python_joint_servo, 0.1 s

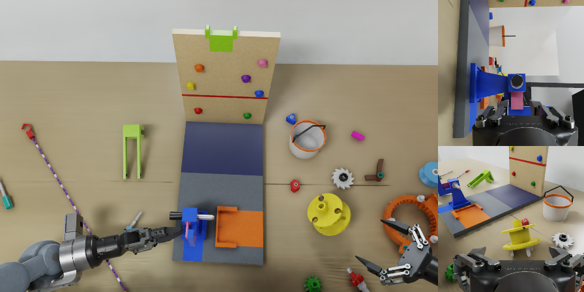R joints -109 42 63 108 34 -4 -54, 329 -324 104, 57 65 -50, 75 -66 -2, 103. L joints 23 -24 59 -90 -118 25 57, 343 96 102, 22 -98 2, -3 2 100, 36. Camera 152 1 913, 45 0 -90, 0 -100 0
right.servo_j([-1.905, 0.738, 1.105, 1.880, 0.588, -0.066, -0.940])
right.gripper.move(0.103)
left.servo_j([0.407, -0.421, 1.031, -1.563, -2.060, 0.445, 0.989])
left.gripper.move(0.036)

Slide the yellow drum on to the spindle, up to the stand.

right.servo_j([-1.734, 0.640, 0.932, 1.704, 0.609, 0.058, -1.026])
left.servo_j([0.407, -0.353, 1.035, -1.553, -2.008, 0.451, 1.052])
